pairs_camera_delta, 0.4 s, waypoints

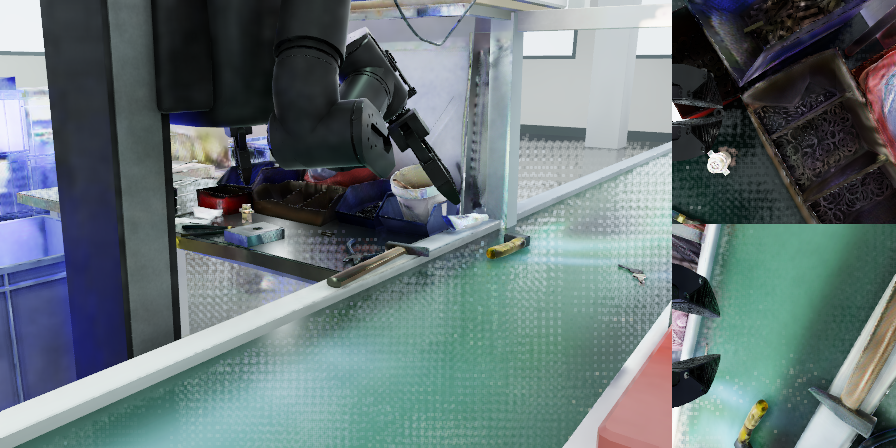R 202 -48 1104, 58 80 14, 13 -26 96, 38. L -227 -110 1626, 11 95 28, 34 23 -91, 9. Camera 364, 0 -97 -24

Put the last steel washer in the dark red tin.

R: position x=+0 y=+0 z=+0 rotation rx=+0.1 ry=+0.0 rz=+0.0 grip=+1 | L: position x=-64 y=-23 z=+32 rotation rx=+0.8 ry=-11.2 rz=-4.3 grip=-9
